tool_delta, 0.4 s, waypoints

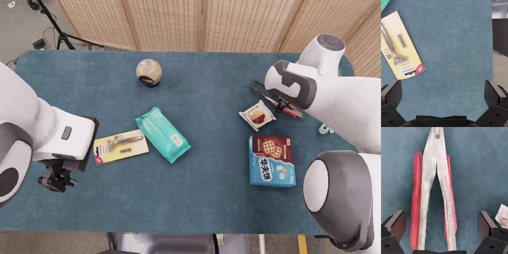R 356 801 407, 0 100 -2, -63 -1 -77, 72. L -246 525 121, -2 100 -5, -13 -5 -99, 85. Camera 828, 1 93 36, 100 -1 0

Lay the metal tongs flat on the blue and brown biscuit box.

R493492507501498499458
